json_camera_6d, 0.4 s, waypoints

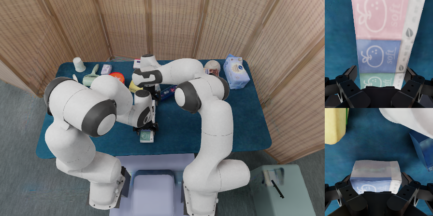R -82 -24 1282, 0 81 59, 100 1 0, 85. L -95 153 1178, 0 68 73, 100 0 1, 85. Camera 1141, 1 -48 -88
{"right": {"position": [-0.082, -0.024, 1.282], "rotation": [0.005, -0.592, 0.806, 1.000, 0.007, -0.002], "gripper": 0.085}, "left": {"position": [-0.095, 0.153, 1.178], "rotation": [-0.006, -0.732, 0.681, 1.000, -0.002, 0.006], "gripper": 0.085}}

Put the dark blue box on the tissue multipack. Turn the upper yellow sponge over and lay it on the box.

{"right": {"position": [-0.062, -0.093, 1.193], "rotation": [0.025, -0.596, 0.803, 1.000, 0.029, -0.010], "gripper": 0.085}, "left": {"position": [-0.102, 0.100, 1.102], "rotation": [-0.104, -0.734, 0.671, 0.995, -0.074, 0.073], "gripper": 0.085}}
